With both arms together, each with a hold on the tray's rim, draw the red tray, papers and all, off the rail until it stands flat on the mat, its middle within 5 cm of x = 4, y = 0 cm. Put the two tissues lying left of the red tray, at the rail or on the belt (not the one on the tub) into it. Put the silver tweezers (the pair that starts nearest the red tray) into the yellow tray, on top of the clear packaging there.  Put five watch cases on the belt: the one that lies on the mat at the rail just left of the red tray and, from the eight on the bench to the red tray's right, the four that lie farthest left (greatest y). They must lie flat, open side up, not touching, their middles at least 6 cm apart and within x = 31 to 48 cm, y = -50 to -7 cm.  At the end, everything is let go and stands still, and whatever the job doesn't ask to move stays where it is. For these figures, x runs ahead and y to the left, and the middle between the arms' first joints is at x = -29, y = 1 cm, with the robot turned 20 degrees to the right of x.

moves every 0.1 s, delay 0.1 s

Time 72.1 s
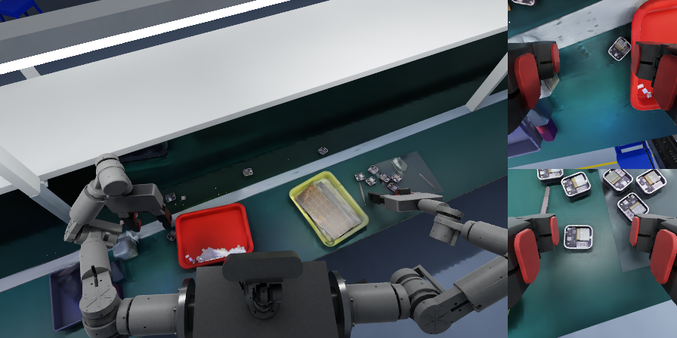C557 R642813414495582557600500508106e670678303 L390791370500600497600500502106e354727341

R499503501
R500502501
R500502501
R500502501
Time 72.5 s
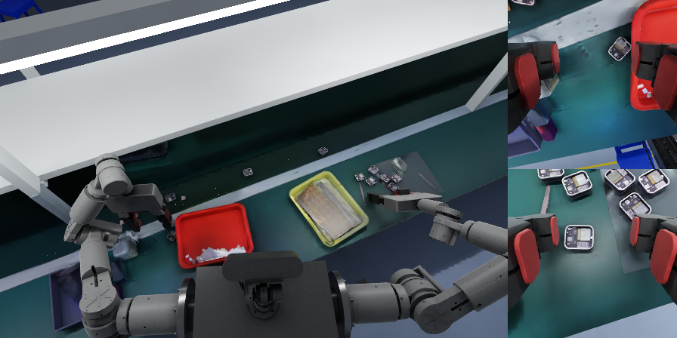C557 R642814414495582556600500509106e670678303 L390791370500600497600500502106e354727341

R500502500
R501502500
R500502500
R500502500
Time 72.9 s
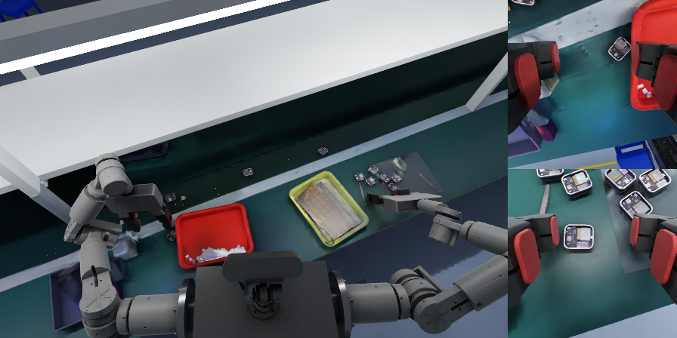C557 R642815414495582557600500509106e670679304 L390791370500600497600500502106e354727341

R500503500
R500503500
R500502500e499498503
R500500500
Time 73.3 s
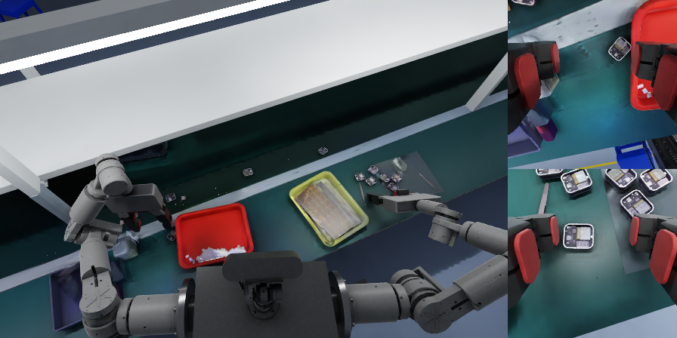C557 R642815414495582557600500509106e670680304 L390791370500600497600500502106e354727341

R500500500
hold
R500500499
R500499499
hold
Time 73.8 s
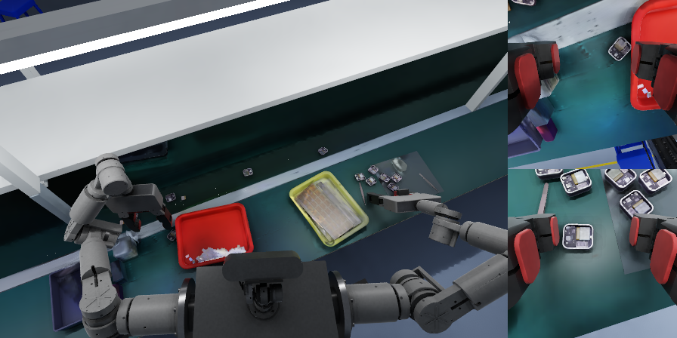C557 R642815414495582557600500509106e670680304 L390791370500600497600500502106e354727341

hold
R494499499500500500492
R489498500500500500492
R488499500501500500484
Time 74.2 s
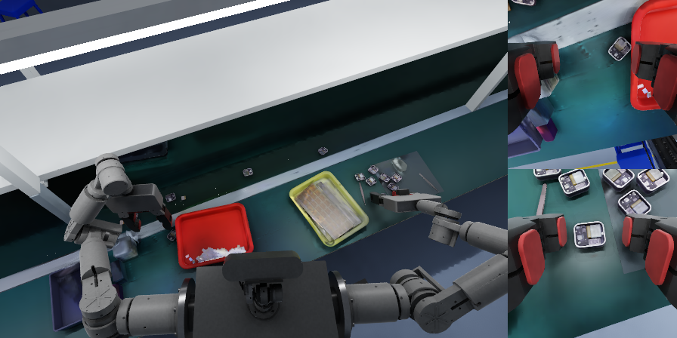C557 R642815414495582557600500508094e670680304 L390791370500600497600500502106e354727341

R488500499500500500484
R493501500500500500484
R498503499500500500484
R500501501500500500484
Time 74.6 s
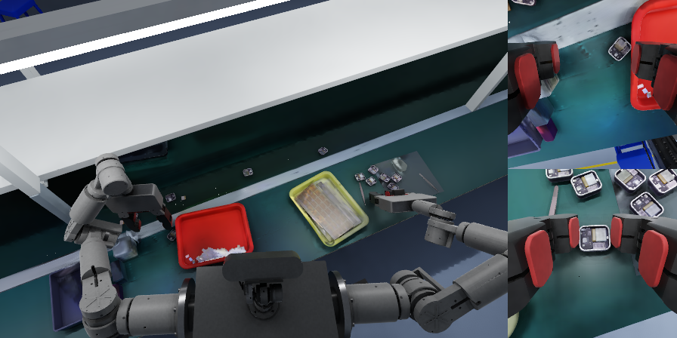C557 R638815415495582557600500508056e671682305 L390791370500600497600500502106e354727341

R500501500500500500484
R500501500500500500484
R500501499500499499484
R500497499500499500487
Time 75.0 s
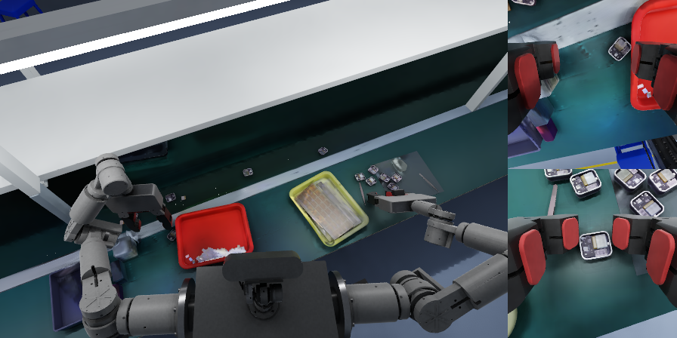C557 R638815415495582557600500508029e671682305 L390791370500600497600500502106e354727341

R501492500500500500490
R500484501500500500492
R499478501500500500495
R497474503501500500495
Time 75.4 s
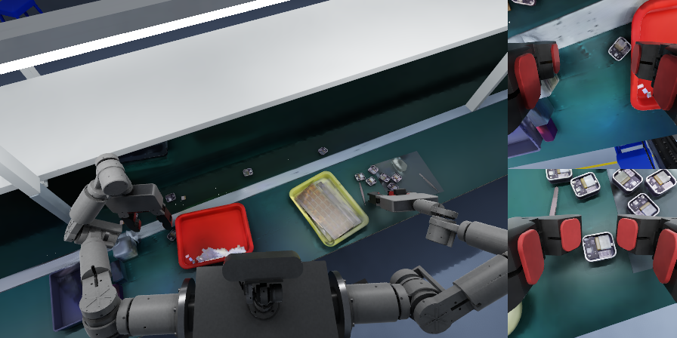C557 R638812414495582557600500508022e669678304 L390791370500600497600500502106e354727341

R494476503
R496486502e487480504
R499497500e493490504
hold
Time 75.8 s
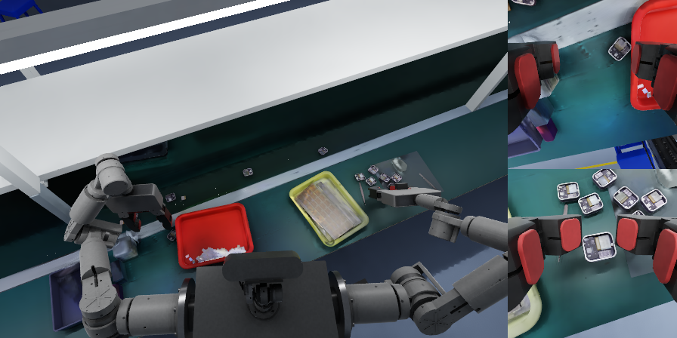C557 R636803415495581558600501508022e665669303 L390791370500600497600500502106e354727341

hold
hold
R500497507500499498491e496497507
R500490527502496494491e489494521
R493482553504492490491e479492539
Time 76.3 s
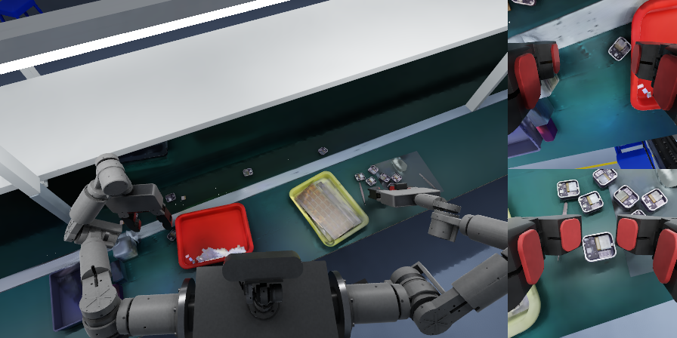C557 R636803417496582557600498509022e662668307 L390791370500600497600500502106e354727341

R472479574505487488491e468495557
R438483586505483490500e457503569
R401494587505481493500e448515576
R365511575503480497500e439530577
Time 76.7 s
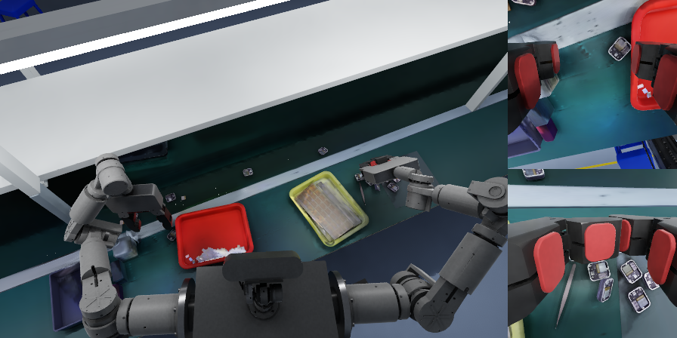C557 R618794450496577564594482528001e649667328 L390791370500600497600500502106e354727341

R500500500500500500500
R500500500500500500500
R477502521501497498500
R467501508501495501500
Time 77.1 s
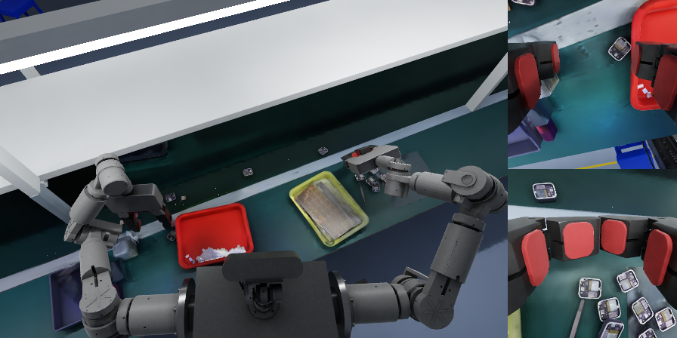C557 R601795460492576565591479536000e641672339 L390791370500600497600500502106e354727341

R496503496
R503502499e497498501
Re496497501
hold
